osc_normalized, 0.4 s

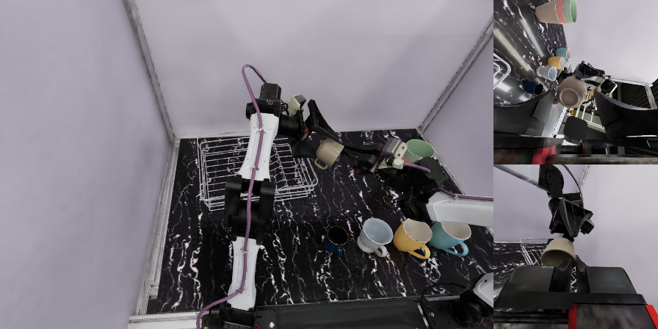R 369 7 316, 50 80 34, 69 -60 40, 7. L 379 51 317, -3 -95 -31, -11 -31 94, 87. Camera -115 290 836, 64 -3 -77, -5 -100 0

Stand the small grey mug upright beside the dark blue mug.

[-0.237, 0.050, -0.237, -0.290, 0.295, 0.017, 0.99, 0.028, 0.028, 0.037, 0.001, -0.002, -0.035, -0.99]
